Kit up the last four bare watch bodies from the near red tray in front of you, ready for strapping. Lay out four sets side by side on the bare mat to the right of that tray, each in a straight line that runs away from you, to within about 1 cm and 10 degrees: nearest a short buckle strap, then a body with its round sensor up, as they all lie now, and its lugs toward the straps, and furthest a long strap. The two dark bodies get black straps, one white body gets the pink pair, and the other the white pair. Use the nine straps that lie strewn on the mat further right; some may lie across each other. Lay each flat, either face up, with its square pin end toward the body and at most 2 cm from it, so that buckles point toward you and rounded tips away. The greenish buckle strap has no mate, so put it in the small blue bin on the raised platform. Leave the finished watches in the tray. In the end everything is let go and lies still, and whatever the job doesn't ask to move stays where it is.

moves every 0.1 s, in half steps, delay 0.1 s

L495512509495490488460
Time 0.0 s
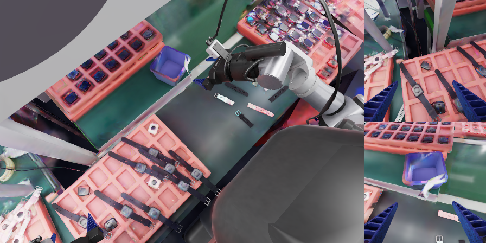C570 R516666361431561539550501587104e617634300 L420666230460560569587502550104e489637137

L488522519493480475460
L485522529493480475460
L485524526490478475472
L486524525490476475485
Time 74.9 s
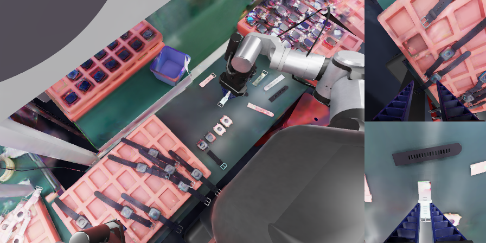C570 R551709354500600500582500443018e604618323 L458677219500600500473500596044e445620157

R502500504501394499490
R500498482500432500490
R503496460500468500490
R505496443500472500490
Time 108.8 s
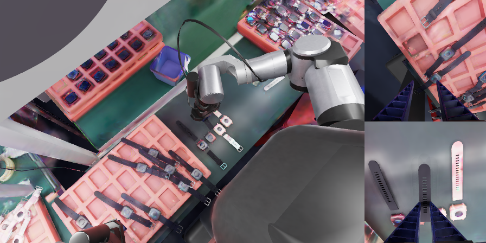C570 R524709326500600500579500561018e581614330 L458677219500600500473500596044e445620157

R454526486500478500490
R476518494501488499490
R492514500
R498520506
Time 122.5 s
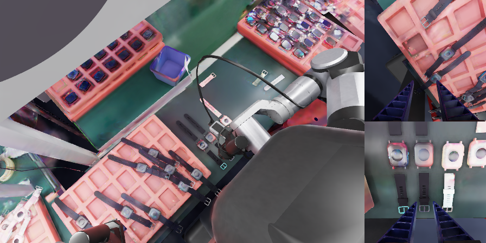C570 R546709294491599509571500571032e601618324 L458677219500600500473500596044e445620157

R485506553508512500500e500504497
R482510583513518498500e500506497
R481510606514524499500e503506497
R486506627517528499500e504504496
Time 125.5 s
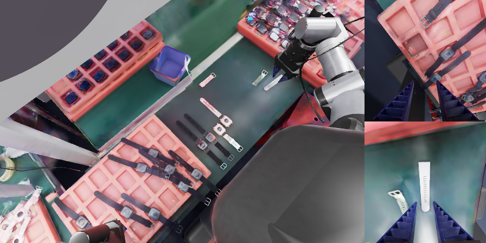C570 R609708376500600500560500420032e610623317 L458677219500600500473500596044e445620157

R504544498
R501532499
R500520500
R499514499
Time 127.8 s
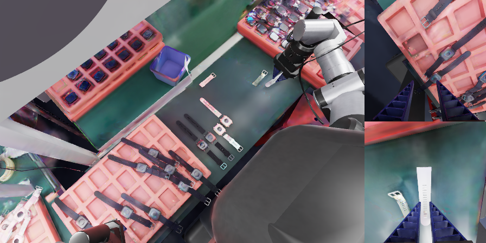C570 R607709375500600500555500417018e611624315 L458677219500600500473500596044e445620157

R442498472500526500490
R440500471501526501490
R440500471501526501490
R440498471500526500490
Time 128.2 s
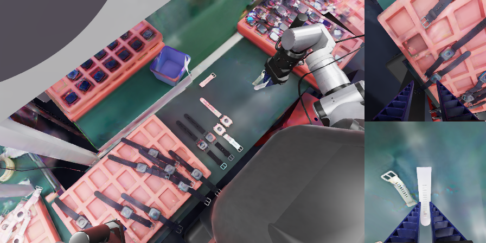C570 R595709369500600500537500407018e613630309 L458677219500600500473500596044e445620157

R437498471500524500490
R437500471500524500490e499514486
R439500470500526500490e501510487
R440500471501526499490
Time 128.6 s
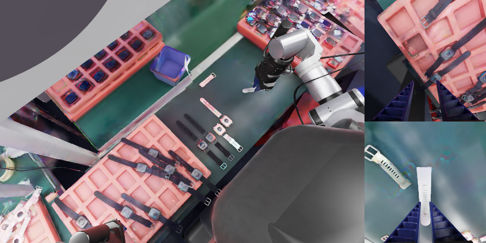C570 R581709363500600500514500401018e611635305 L458677219500600500473500596044e445620157

R439500470500526500490
R436500470501524501490
R436498473501524501490e490510496
R434498468500526500490e490504502
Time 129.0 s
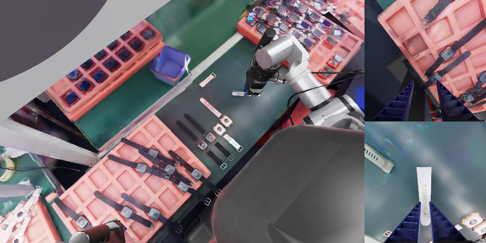C570 R570709357500600500496500400018e608639303 L458677219500600500473500596044e445620157

R437498471500526500490
R436500470500524500490
R436500470500526500490
R433498470501526501490e479506505
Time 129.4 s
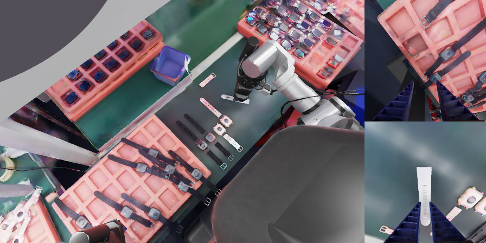C570 R556709350501600499472500404018e604642303 L458677219500600500473500596044e445620157

R435498471501526501490e484500509
R437498471501524501490
R436498470500524500490
R434498468500526500490
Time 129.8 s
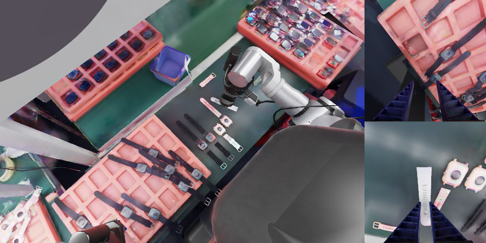C570 R545709345501600500455500411018e599644303 L458677219500600500473500596044e445620157

R433498470501526501490e467504510
R436502470499524501490e471498514
R439504472500524500490
R443516474500522500490
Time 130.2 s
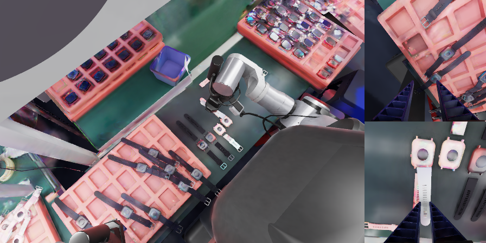C570 R530709339500600500436500424018e590646304 L458677219500600500473500596044e445620157

R453528477500518500490
R477520487500510500490e492496509
R490516494e508488518
R500520503
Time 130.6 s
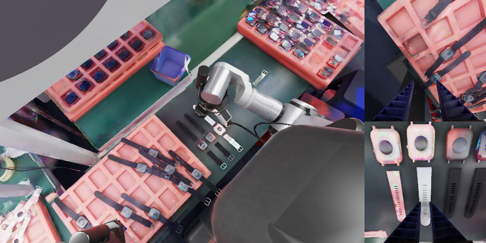C570 R524714336500600500430500429018e585647303 L458677219500600500473500596044e445620157

R500518497
R501512499
R501506499500502500515
R501504499500500500515e506494508
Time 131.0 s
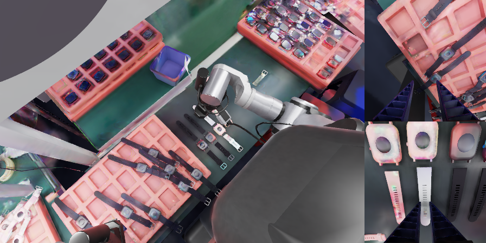C570 R524716336500600500430500429019e586647304 L458677219500600500473500596044e445620157

R500502500500500500512e505492510
hold
hold
hold
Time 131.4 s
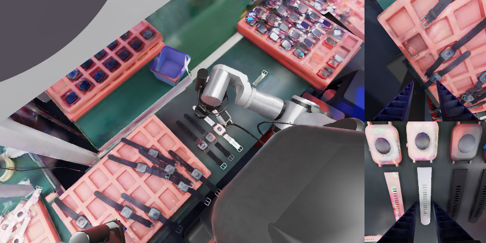C570 R524716335500600500430500429031e587646305 L458677219500600500473500596044e445620157

hold
R500488500
R500478500
R499462501
R499456501e509476529
R497470503e508480524
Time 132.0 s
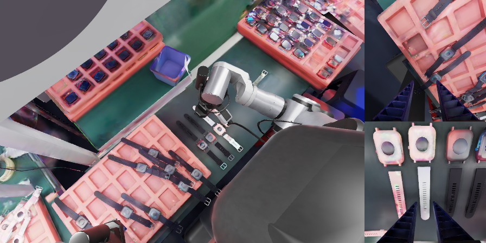C570 R524711335500600499429500429031e587645306 L458677219500600500473500596044e445620157

R500490503
hold
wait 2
R519500512500486500500
R540500525500474500500
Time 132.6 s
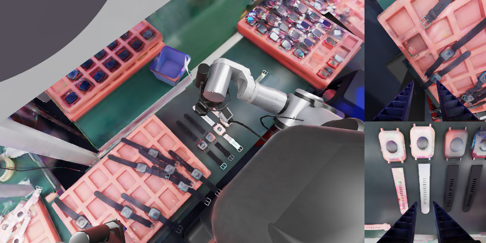C570 R525709336500600500431500427031e589642309 L458677219500600500473500596044e445620157

R557500538501468499500
R560500540500464500500e554456527
R562500542500466500500e552452525
R565502542501464499500
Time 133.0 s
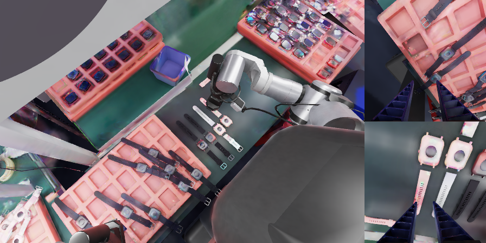C570 R535708343499600500452499412031e598636313 L458677219500600500473500596044e445620157

R563502537499464499500
R565500542500466497500
R563500543501464499500
R562500542500464500500
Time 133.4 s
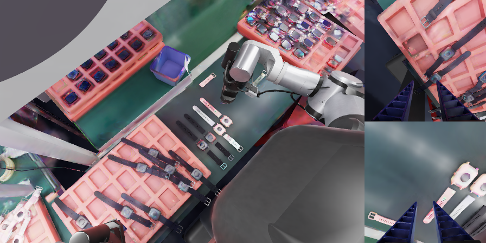C570 R547708351500600500479500402031e606628315 L458677219500600500473500596044e445620157

R563500543500466500500
R563500543500466500500
R563500540500466500500
R565498542501466499500
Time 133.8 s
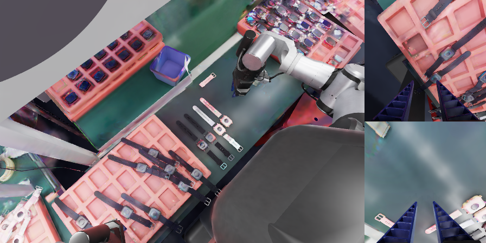C570 R561708360500600500512500401031e611622317 L458677219500600500473500596044e445620157

R565498542501466499500
R562498542500466500500
R562500542500464500500
R561498543500466500500
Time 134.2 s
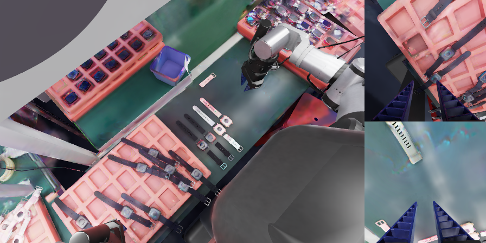C570 R572708366500600500536500407031e612619318 L458677219500600500473500596044e445620157

R561498543500466500500
R556498539500470500500
R536498526501482499500
R528498520501486499500
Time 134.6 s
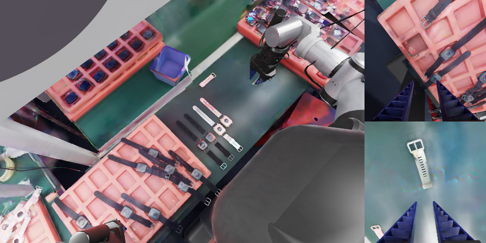C570 R583708374500600500558500418031e610617320 L458677219500600500473500596044e445620157

R528498520500482500500
R528498520500486500500
R521498516500488500500
R518500510500490500500
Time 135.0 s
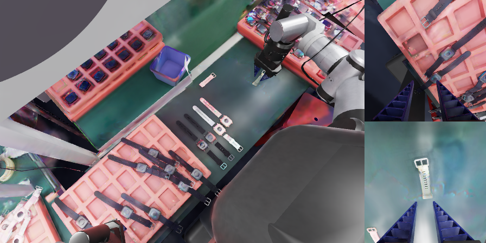C570 R589708378501600500568500427031e608616322 L458677219500600500473500596044e445620157

R509500505
R507500504499496501500
R507500507499494501500
R512500508500494500500
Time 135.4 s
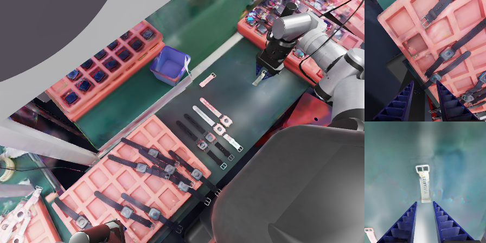C570 R591708379500600500571500430031e606616323 L458677219500600500473500596044e445620157

R510500506500494500500
R510500506500494500500
R506500505
R503500503
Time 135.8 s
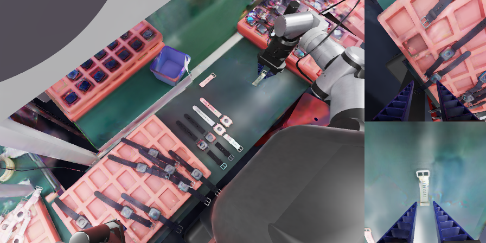C570 R593708381500600500574500433031e604616324 L458677219500600500473500596044e445620157

hold
hold
hold
R502522504
R503544505500504500500
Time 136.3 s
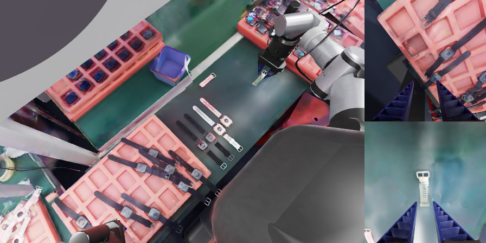C570 R593708381500600500574500433031e603616324 L458677219500600500473500596044e445620157

R500542503
R502530504
R500518503
R500510500e487502502
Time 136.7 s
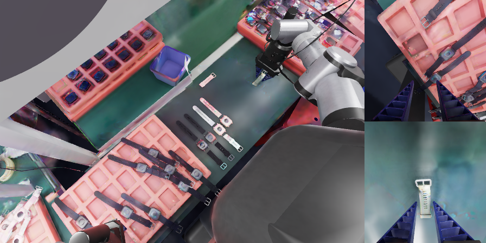C570 R594716382500600500573500432031e594618326 L458677219500600500473500596044e445620157

R501504501500500500468
R501502501500500500468
R501502499500500500482e508502497
R501502499501500499482e512504495
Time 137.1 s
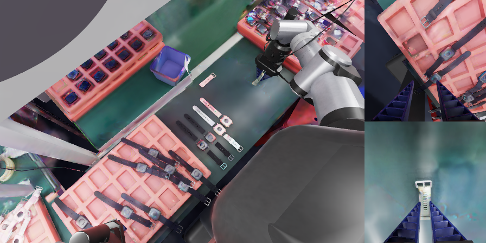C570 R594717382500600500573500432018e592618327 L458677219500600500473500596044e445620157

R501502499500500500482
R501490499
R501478499
R501462501
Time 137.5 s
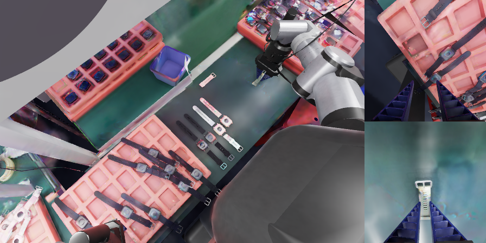C570 R594716382500600500573500432018e594618326 L458677219500600500473500596044e445620157

R499454501
R499470501
R497490500
hold
